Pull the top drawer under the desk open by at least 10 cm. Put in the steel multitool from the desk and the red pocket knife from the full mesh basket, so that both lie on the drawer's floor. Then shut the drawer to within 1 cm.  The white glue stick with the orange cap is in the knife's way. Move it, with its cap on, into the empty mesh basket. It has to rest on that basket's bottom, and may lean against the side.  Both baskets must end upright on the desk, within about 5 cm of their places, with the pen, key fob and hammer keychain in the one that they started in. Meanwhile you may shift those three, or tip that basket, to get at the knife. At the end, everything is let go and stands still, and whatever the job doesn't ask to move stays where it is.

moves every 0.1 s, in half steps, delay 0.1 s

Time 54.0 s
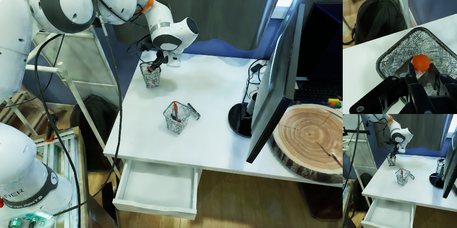C551 R477666458448581528547500588025e436550370

R500498500500500500516
R500500498500500500508
hold
hold
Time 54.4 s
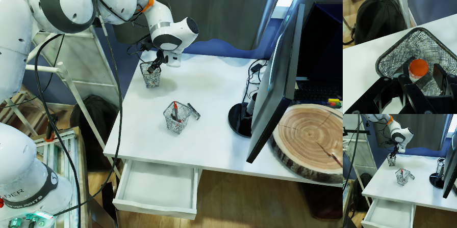C551 R477666458448581528547500588041e436550370

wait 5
R510488491
R523474485
R541452476
R552432469
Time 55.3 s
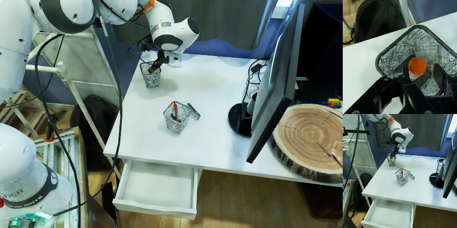C551 R479666458448581528547499588041e437550369

R556426459500488500500
R556432453500476498500
R548454452500462494500
R540474456502454492500
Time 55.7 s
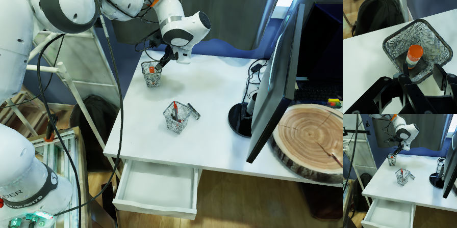C551 R488657453447580528543497590041e440549366

R536490460502448490500
R536502464502446490500
R538510466502444490506
R540512466502444490506
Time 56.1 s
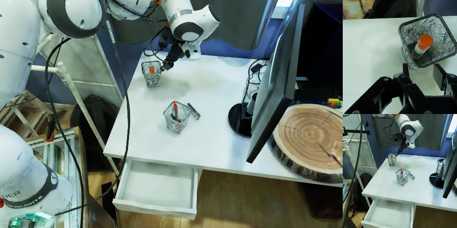C551 R493654447446582518520492598042e444551365

R542510466502444490505
R542508466500444490500
R544506466500444490508
R544506468502444490508
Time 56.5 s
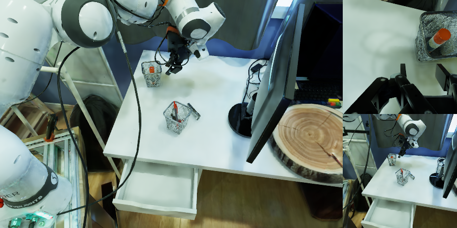C551 R498656442446584507494488599049e449557365

R544508468503444488505
R544508466503444488500
R544508466503444488500
R542506466503444488500
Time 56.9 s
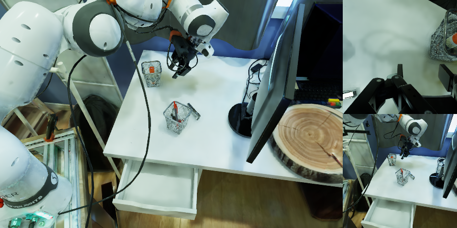C551 R504657438450586496467485593055e452562365

R542508464503444488500
R542508464503444488500
R540508464502444492500
R538508466502444494500
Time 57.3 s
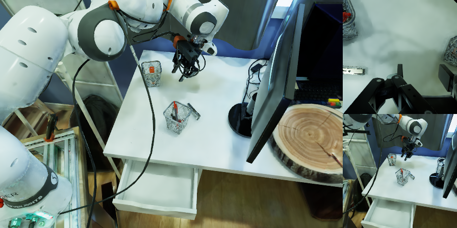C551 R509658433456589487443483580055e453565365

R536508468504444496500
R534508468504444498500
R534508468506446500500
R534508470506446500500
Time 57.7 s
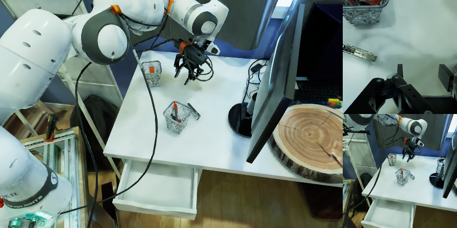C551 R513660428461590480423480561055e454567365

R534508470506446500500
R533510472506444500500
R533512474508444500500
R535514476508444498500
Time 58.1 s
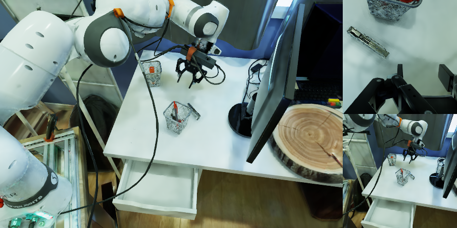C551 R517662423464590475411475537055e455569365

R535516476508446498500
R535518474508446498500
R533518472510446498500
R531518472510446498500
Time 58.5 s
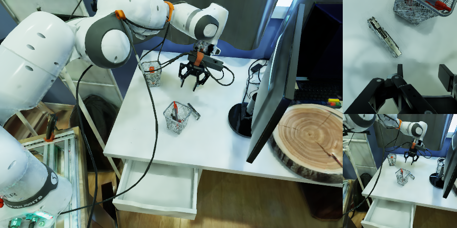C551 R521665420470591471405472511055e455569364

R528514469510446500500
R524508469510446500500
R521502471510446500500
R517502471510446500500
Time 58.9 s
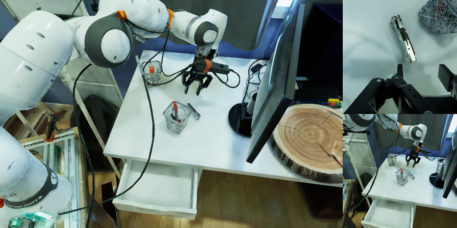C551 R526670416476592469406471484055e455568364

R514516463508454500500
R508530456506462500500
R504524462504476498500
R498528466502484498500
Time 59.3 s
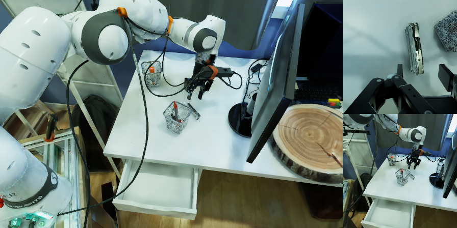C551 R528674411481593468412470464055e455565364

R493524474502490496500
R493522478502494496500
R493516482500496496500
R495510486
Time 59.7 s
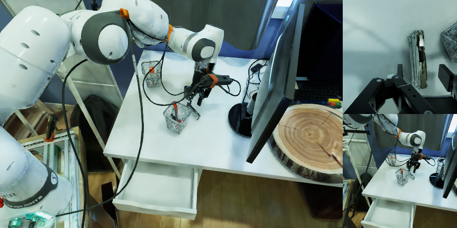C551 R528681407482593468413470460055e455564363

R497506488500496496500
R500506492502496494500
R500506492502496494500
R500506492500496496500
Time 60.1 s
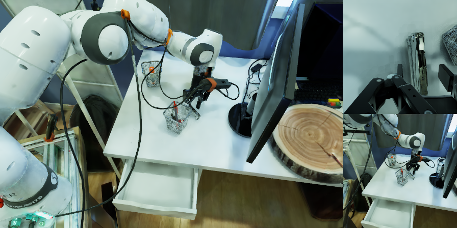C551 R527684406482593469413470460055e455564363

R500504492500496496500
R502504494500496496500
R504500496500496494500
R506498496500494494500
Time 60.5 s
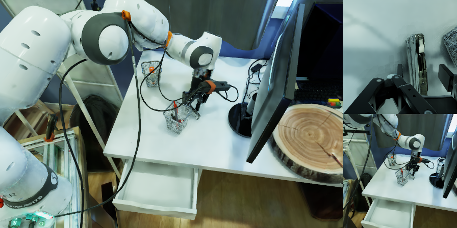C551 R526686405481593469413469461055e455564363

R506496498500494494500
R506494498500496494500
R506492500500496494500
R506492500500496494500
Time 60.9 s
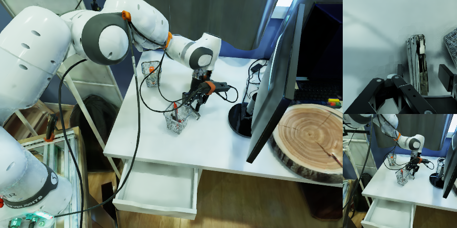C551 R526687404482593469414470460055e455564363

R502490500
R500490498
R498490498
R498494498
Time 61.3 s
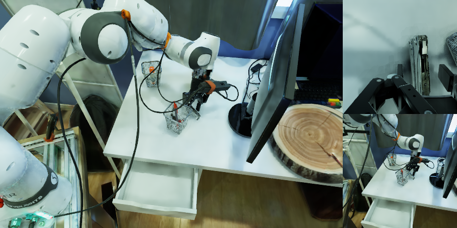C551 R527686405484594468414471458055e455563363

hold
hold
hold
hold
